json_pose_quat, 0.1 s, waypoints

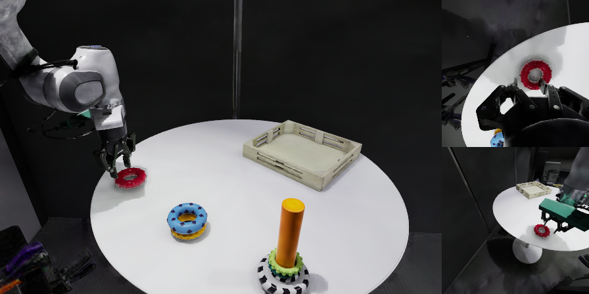R 467 231 62, 1 2 -100, 93 36 2, 54. Camera 187 -481 528, 61 63 -48, 72 -69 -1
{"arm": {"position": [0.467, 0.231, 0.062], "rotation": [0.000, 0.567, 0.823, 0.013], "gripper": 0.054}}

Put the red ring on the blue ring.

{"arm": {"position": [0.464, 0.232, 0.063], "rotation": [0.000, 0.574, 0.819, -0.003]}}
